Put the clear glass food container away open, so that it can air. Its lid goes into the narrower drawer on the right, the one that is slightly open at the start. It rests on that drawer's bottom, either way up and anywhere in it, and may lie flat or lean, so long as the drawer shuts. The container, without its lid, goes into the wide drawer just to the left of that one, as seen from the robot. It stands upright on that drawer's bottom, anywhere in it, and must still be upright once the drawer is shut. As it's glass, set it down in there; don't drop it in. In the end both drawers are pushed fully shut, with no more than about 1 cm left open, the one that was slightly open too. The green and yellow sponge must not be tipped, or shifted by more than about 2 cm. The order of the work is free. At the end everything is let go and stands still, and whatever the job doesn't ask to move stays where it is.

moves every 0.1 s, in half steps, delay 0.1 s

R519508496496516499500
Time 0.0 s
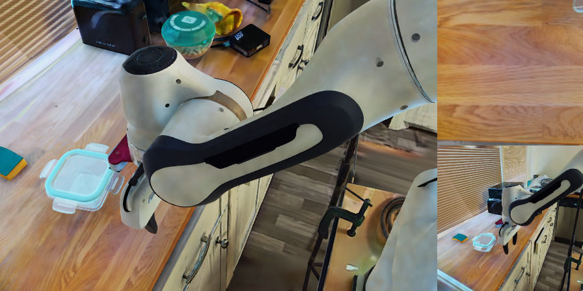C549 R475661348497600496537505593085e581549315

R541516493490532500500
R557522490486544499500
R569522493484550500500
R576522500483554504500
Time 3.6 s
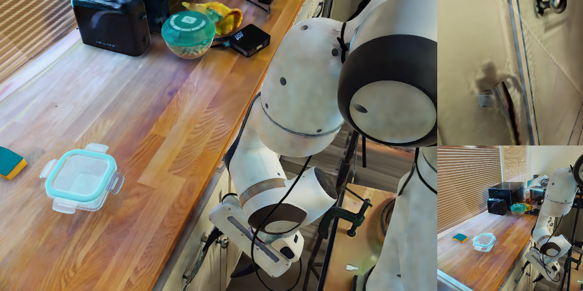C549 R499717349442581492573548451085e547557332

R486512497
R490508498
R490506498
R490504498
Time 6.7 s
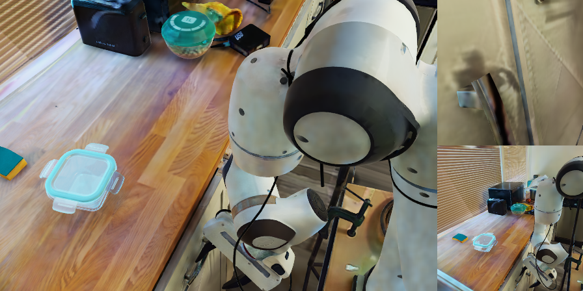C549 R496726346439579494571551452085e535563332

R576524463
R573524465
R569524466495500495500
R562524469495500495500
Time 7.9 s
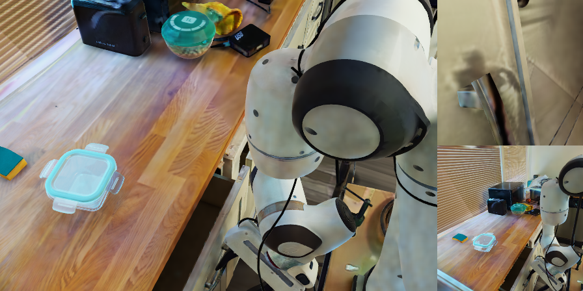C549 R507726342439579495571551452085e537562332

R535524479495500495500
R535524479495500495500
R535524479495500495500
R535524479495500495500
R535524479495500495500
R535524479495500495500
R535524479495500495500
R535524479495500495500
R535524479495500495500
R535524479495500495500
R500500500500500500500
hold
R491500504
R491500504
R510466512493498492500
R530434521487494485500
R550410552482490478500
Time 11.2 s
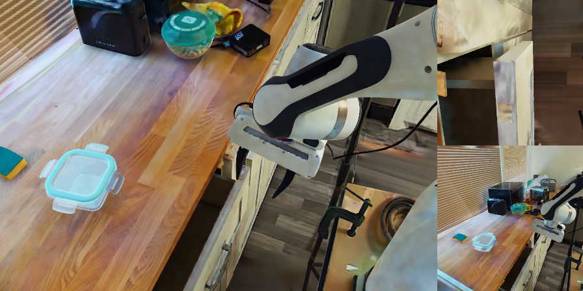C549 R520683379471594480589518458085e590549317

R471526541514502491500
R480554536512504492500
R483570531510504492500
R488580526508504493500
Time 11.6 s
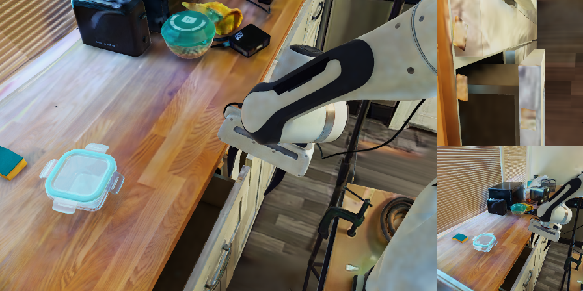C549 R516686381473595484589518459085e585549320

R492584525507502495500
R509556523504500493500
R525528518503498486500
R535502516501498486500
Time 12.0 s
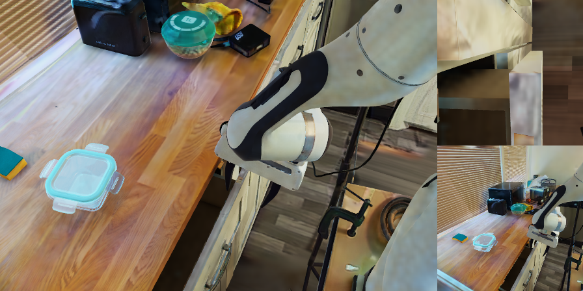C549 R516697381477596484590515459085e575549328

R541486511500498484500
R562478499496498479500
R587474488493498474500
R596472482493500474500
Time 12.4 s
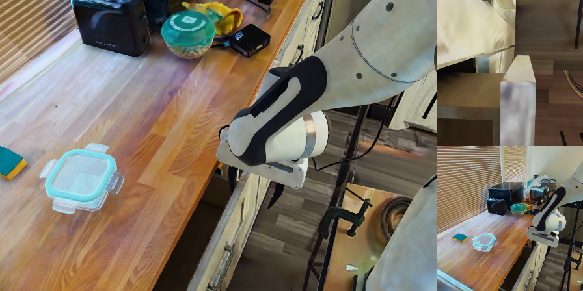C549 R520699380487597481593505463085e574550329

R607470479493500474500
R608470477496500472500
R603472478498500473500
R579476485500500480500
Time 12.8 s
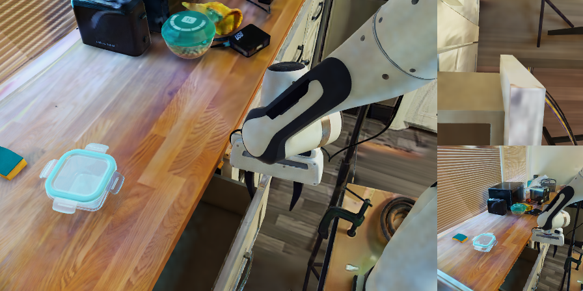C549 R533697376501596474593490466085e578549326

R568478488501500484500
R559478491503500484500
R555480492503500484500
R551480493505500485500
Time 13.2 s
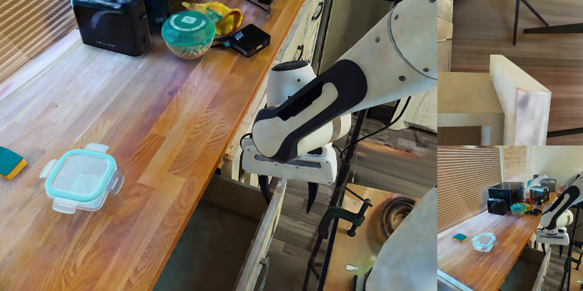C549 R541696373509595470593481468085e580549324

R549480492505500487500
R544482493506500489500
R542482495506502489500
R542482495506502489500
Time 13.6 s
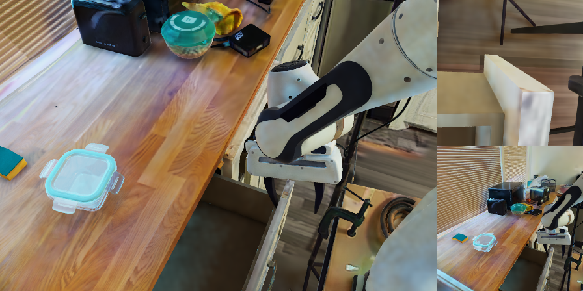C549 R544695372514594468592476470085e581549323

R542482495506502489500
R540482496508500492500
R533484497508500492500
R529484500510502494500
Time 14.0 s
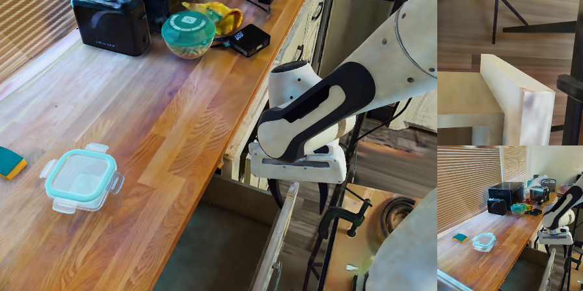C549 R547694371517593467592473470085e581549323

R524484501510502494500
R524486501509502496500
R524486503509502496500
R522486503509500496500
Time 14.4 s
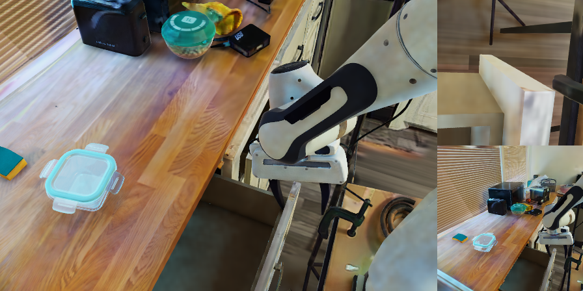C549 R548694370518593467591472470085e582549322

R515486505509500498500
R507488508506500501500
R496490507
R490494506
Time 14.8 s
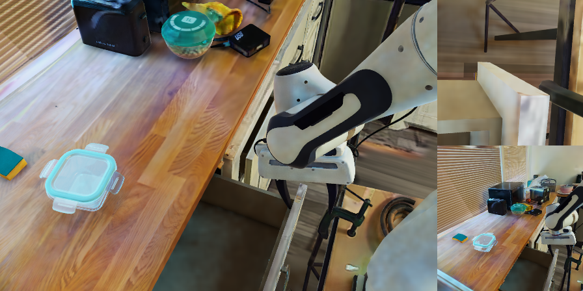C549 R551693370519593470590471469085e584549318

R491500502
R494502501
R494504501
R494504501
R494504501
R494504501
R494504501
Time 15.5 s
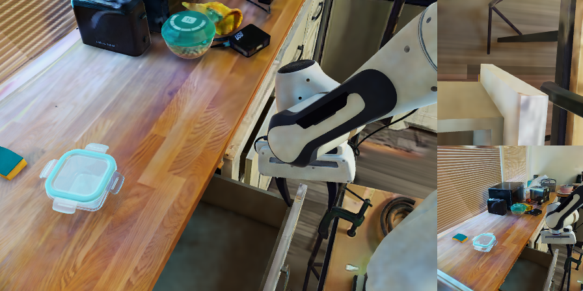C549 R551692371519594471591472468085e585549317

R496504501
R498504502
R498504502
R498504502
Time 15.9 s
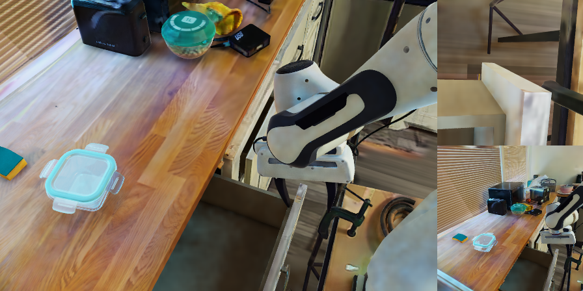C549 R551692371519594471591472469085e585549317

R498504502
R497504503
R497502503
R497502503
hold
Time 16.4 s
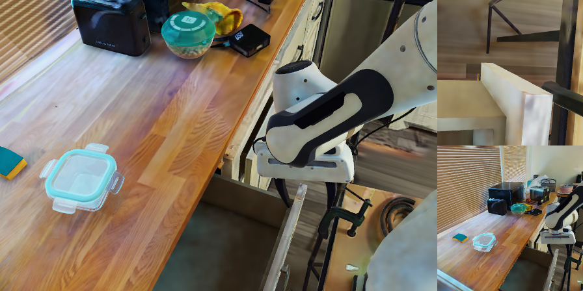C549 R551693371519594471591472470085e585549318

hold
hold
hold
hold
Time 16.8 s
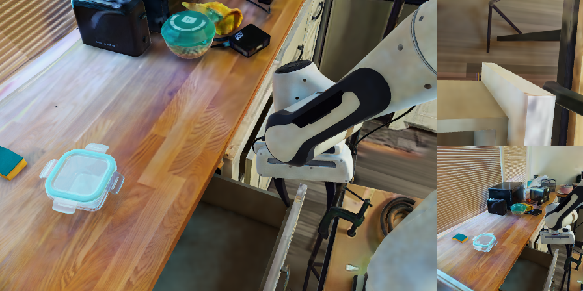C549 R550693371519594470591472469085e584549318

R474462515504502509500
R449426528507504516500
R446414552511506523500
R455412564512506527500
R475428558510506527500
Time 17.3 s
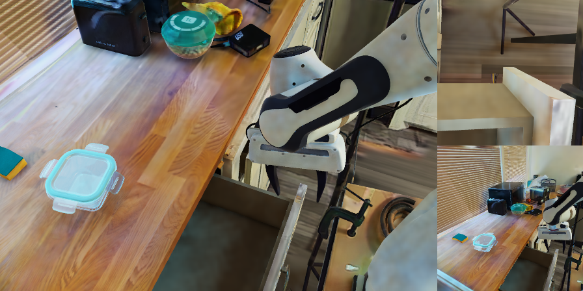C549 R544687377512596473592479466085e585549318

R489456561509506526500
R496478567509506526500
R495494579510506527500
R498502567510506521500
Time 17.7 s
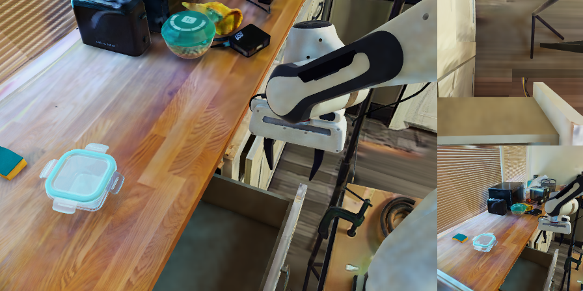C549 R541680388497597477593494463085e589549317

R496512573510506519500
R492516582510504521500
R490520594509504523500
R493518578507504516500
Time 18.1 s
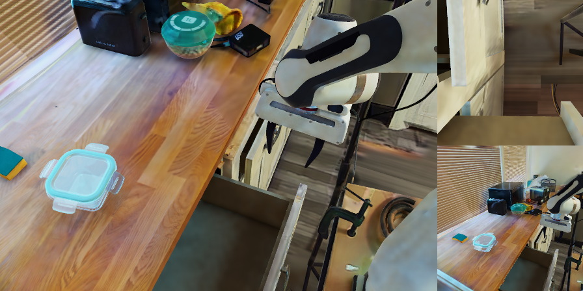C549 R540681399483597483591509460085e587549321

R489526577507504514500
R481536578509504516500
R477538577511502517500
R476554573510502512500
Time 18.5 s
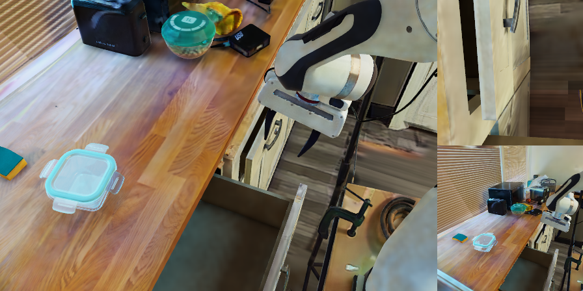C549 R538684410471595487588521458085e582550330

R471566567510502510500
R471566559508502508500
R473570547505500503500
R475568538504500501500
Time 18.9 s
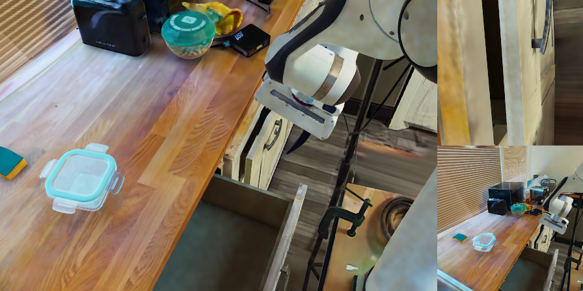C549 R534692419463593492585530457085e571552340

R476564527
R475562521
R479556512
R486552509
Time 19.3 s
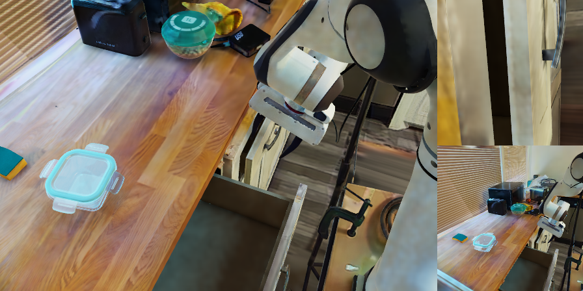C549 R531701423462592493585531457085e560557348

R490548506
R495546505
R506532501499498494500
R517518498496498489500
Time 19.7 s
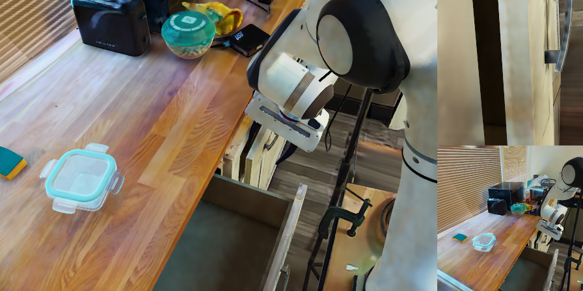C549 R530708423464593493585530458085e555560352

R542502487495496478500
R567490474492496470500
R568490472492498472500
R588488462492500470500
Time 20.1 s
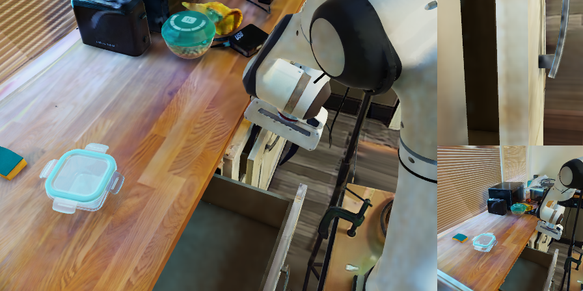C549 R533710423472596490589522460085e553561353

R602484455491500465500
R590486456494500472500
R592484455494502472500
R586484455493500474500
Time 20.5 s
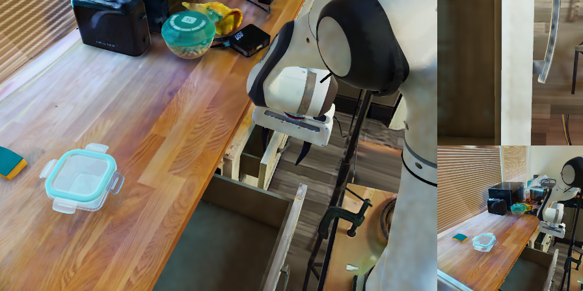C549 R543708420487598486592507462085e555559350

R581484456493500474500
R562488462496502481500
R553488465495502485500
R549488466495502487500
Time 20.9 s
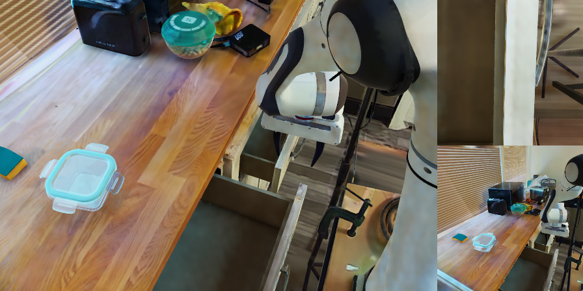C549 R552707417499599484593495464085e557558348

R546488467495502487500
R544490467495502487500
R542490468496502489500
R537490469496502489500
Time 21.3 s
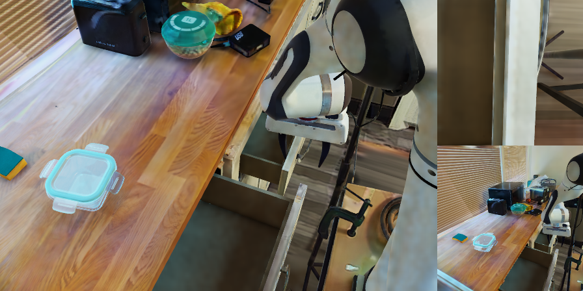C549 R556706416505598483593489464085e558557347

R537490469496502491500
R536490469496502491500
R533490470495502493500
R526492473497502495500
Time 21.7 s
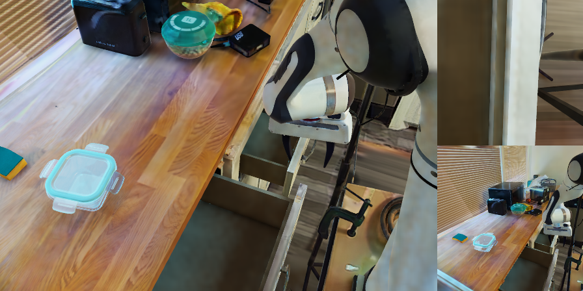C549 R559706414509598482593485465085e559557347

R522492476
R517494477
R515494477
R515494477
R515494477
